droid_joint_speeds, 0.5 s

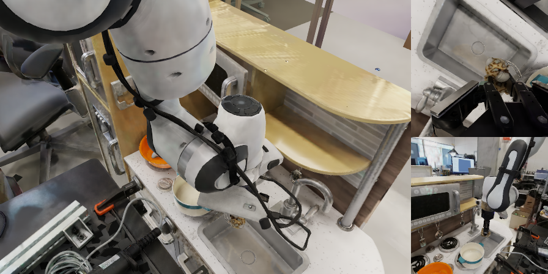R joints -5 41 1 -126 -9 171 -31, 537 -25 102, 6 -1 -100, -57 82 -4, 25. Camera 211 -333 777, 43 58 -69, 81 -59 0

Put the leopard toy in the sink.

[-0.02, 0.35, 0.01, 0.25, 0.17, 0.12, 0.23, 1.00]
